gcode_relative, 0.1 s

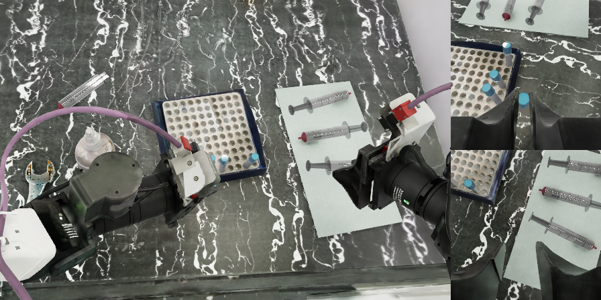R 258 -257 153, 70 44 -56, 51 -86 -3, 36. L 229 -46 115, 42 -88 -25, -91 -42 -5, 14. Camera 23 15 703, 41 -13 -90, 1 -99 14

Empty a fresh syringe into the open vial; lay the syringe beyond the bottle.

T1 G91 G1 X0.2 Y0.7 Z0.3 A0.0 B0.0 C0.0 S36.5
T2 G91 G1 X0.0 Y0.0 Z0.0 A0.0 B0.0 C0.0 S0.0
